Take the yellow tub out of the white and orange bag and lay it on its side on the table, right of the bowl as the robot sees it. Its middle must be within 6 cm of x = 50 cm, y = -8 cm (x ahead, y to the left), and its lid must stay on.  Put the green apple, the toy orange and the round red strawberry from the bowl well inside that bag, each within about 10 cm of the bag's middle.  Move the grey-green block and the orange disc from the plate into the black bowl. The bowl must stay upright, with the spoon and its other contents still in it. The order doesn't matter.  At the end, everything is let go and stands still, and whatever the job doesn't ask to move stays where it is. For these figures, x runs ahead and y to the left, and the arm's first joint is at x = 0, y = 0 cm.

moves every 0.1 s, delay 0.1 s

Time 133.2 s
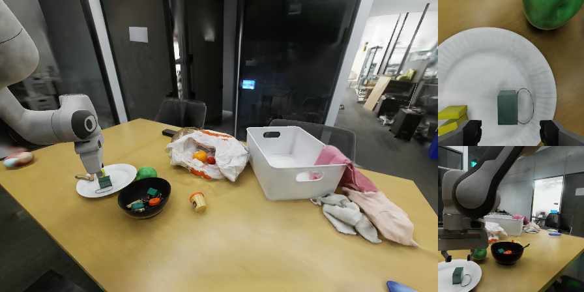C526 R384599391501600499548499412054e407472306

R498528511
R498524512
R497521513
R497519513
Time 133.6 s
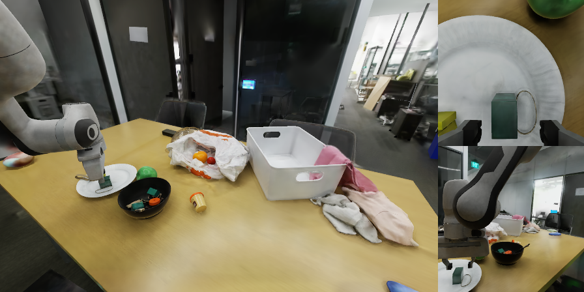C526 R384605391501600499548498412054e406475309

R497519513
R498518509
R499516506
R499514505
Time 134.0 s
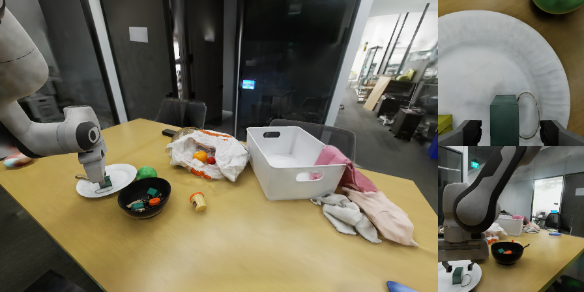C526 R384607391501600499548499412054e406476310

R499512506
R499511506
R499510506
R499510506
R499510506
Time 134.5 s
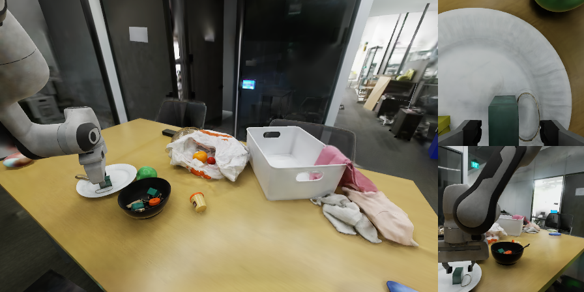C526 R384608391501600499548499412054e406476311

R499510505
R499508505
R499504505
R499500505
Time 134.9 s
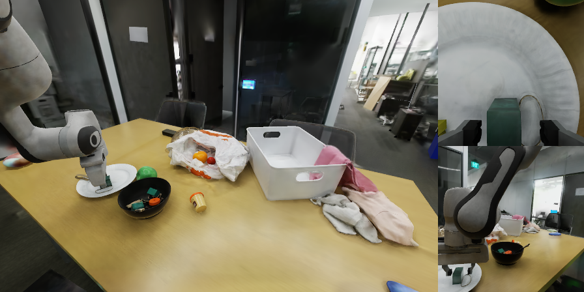C526 R384610391501600500548500412054e406478312

R499498504
R500498502
hold
hold
